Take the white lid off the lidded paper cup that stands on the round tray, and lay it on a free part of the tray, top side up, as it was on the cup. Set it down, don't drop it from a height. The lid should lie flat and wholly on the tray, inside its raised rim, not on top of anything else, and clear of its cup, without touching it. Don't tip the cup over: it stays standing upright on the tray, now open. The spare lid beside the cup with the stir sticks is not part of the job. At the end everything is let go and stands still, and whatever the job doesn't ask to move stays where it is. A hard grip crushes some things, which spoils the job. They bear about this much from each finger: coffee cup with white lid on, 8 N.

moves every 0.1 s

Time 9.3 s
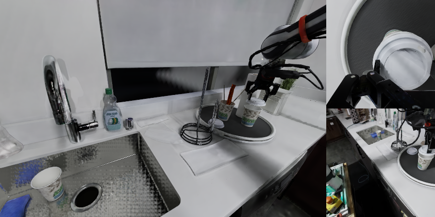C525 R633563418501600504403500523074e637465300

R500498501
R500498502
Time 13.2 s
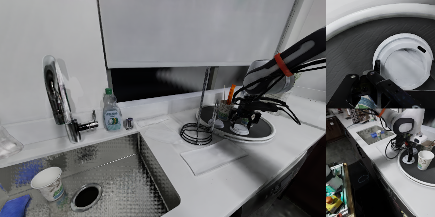C525 R610597401500600498402500520074e630469303

R499503498502503500490
R499503498502503500490
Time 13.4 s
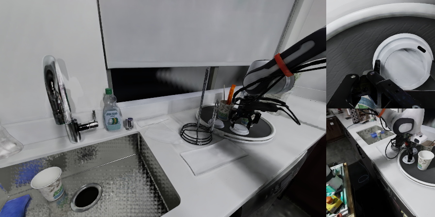C525 R610598401500600498402500521074e630469303

R500502497502503500490
R500502497
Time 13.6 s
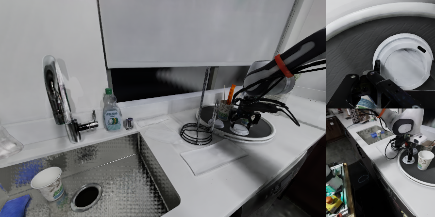C525 R610598401500600499403500522074e630469303

R500500497
R500500496
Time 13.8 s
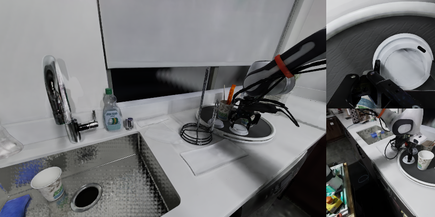C525 R610598401500600500403500523074e630469303

R501500496
R501499496
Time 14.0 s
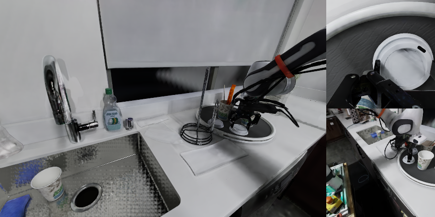C525 R610598401499600500403499524074e630468303

R502499496
R502499497
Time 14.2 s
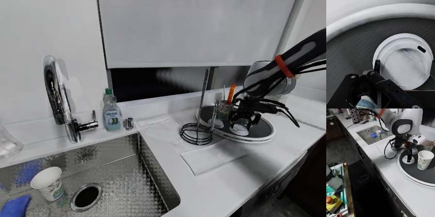C525 R610598400500600500403499524073e630468303

R502500498
R501500500
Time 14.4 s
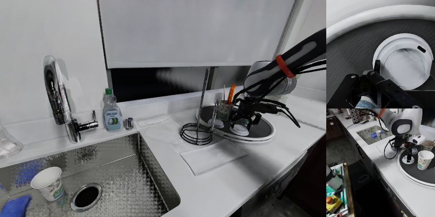C525 R610598400500600500403500524074e630468303

hold
hold
hold
